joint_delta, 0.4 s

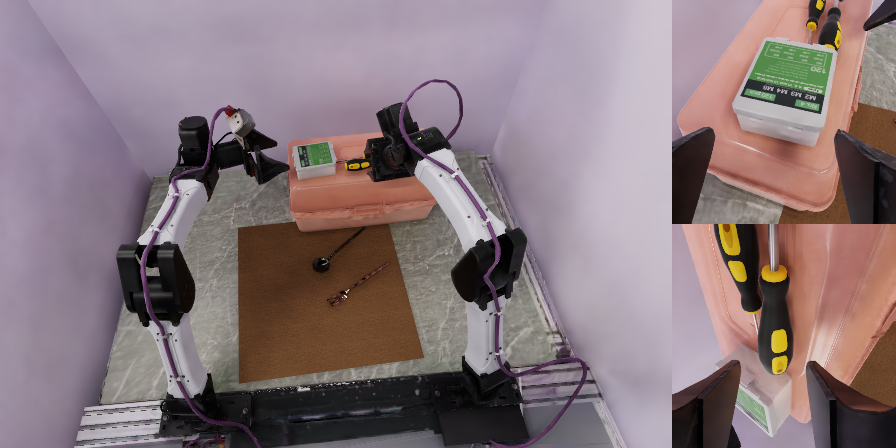R joints 20 118 124 -59 10 101, 503 -120 264, 63 4 -78, -78 -7 -63, 47. L joints -5 120 105 0 64 12, 528 109 290, 35 -93 -10, -94 -35 1, 85. Camera -117 5 946, 55 -3 -84, -8 -100 -2

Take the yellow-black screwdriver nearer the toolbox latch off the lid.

R501546594421495520499 L494536564402523574501
